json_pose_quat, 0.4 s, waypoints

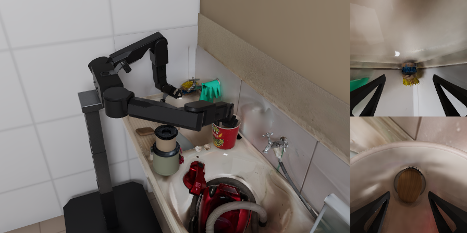R 575 -258 361, 23 20 -95, 64 -77 -1, 81. L 501 292 310, 74 27 -62, -34 94 -1, 99. Camera -212 -1445 1393, 31 76 -56, 93 -38 0
{"right": {"position": [0.575, -0.258, 0.361], "rotation": [0.055, -0.929, -0.338, -0.142], "gripper": 0.081}, "left": {"position": [0.501, 0.292, 0.310], "rotation": [0.432, -0.158, 0.885, 0.074], "gripper": 0.099}}

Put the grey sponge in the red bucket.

{"right": {"position": [0.557, -0.242, 0.471], "rotation": [0.058, -0.910, -0.383, -0.147], "gripper": 0.082}}
